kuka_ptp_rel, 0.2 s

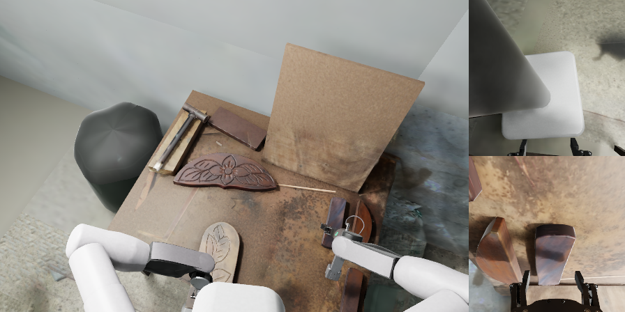R joints 100 63 -145 -106 -50 3 38, 423 -348 60, 48 -13 -87, 27 96 0, 70. L joints -73 36 125 -115 19 -14 -54, 111 89 18, -38 -8 -92, 7 99 -12, 70. Camera 27 33 1292, 48 0 -88, 5 -100 2

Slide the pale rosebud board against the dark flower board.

L: PTP_REL {A1 -0.35, A2 -0.28, A3 -0.38, A4 0.88, A5 -0.62, A6 -0.85, A7 -0.13}
